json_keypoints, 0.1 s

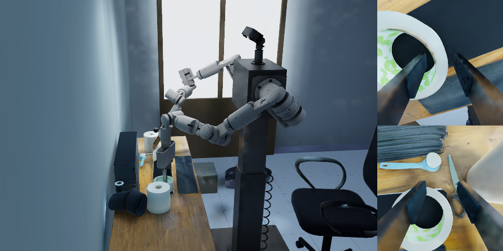R 514 -284 79, 50 -7 -86, -12 -99 1, 44. L 461 63 40, 0 0 -100, -42 -91 0, 37. Camera 523 1713 928, -10 -93 -34, -99 11 0
{"right": {"points": [453.5, -275.7, 182.3, 517.3, -251.9, 78.5, 509.8, -315.3, 78.9]}, "left": {"points": [460.8, 63.2, 159.9, 448.7, 36.9, 40.0, 472.4, 88.8, 39.8]}}

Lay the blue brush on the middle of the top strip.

{"right": {"points": [494.6, -259.9, 176.7, 565.2, -245.1, 75.6, 550.0, -307.2, 76.1]}, "left": {"points": [461.2, 62.4, 162.1, 449.1, 35.5, 42.2, 473.4, 88.5, 42.0]}}
